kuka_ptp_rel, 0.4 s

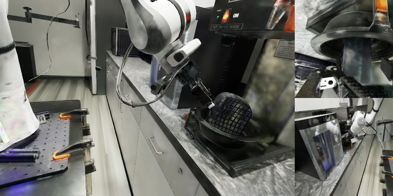R joints 13 14 -32 -133 -120 158 141, 560 -230 87, 51 -60 -62, 72 69 -7, 68. Camera 186 -479 263, 44 81 -40, 90 -43 12

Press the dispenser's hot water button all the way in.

PTP_REL {A1 1.47, A2 -4.51, A3 -0.29, A4 -3.45, A5 2.93, A6 -1.88, A7 -3.99}
